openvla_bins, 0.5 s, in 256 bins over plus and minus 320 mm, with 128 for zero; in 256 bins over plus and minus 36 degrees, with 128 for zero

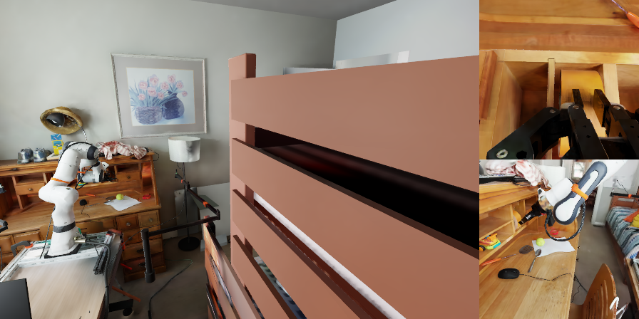R -1275 174 2281, -29 42 86, -92 12 -37, 20. Camera 1016, 0 -96 -28

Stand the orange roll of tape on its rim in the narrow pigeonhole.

128 128 128 128 128 128 56
